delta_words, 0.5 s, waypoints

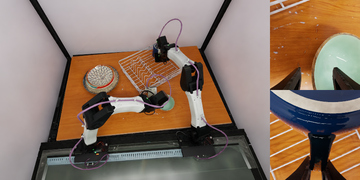R 166 797 743, -5 87 49, 99 0 10, 13. L 117 812 399, 30 80 52, 94 -33 -3, 39. Camera 883, -2 86 52, 100 3 0

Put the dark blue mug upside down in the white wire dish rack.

R right 2 down 36 near 2 tipnear 2 tipright 1 close 13 L right 2 down 16 away 8 cw 1 open 1
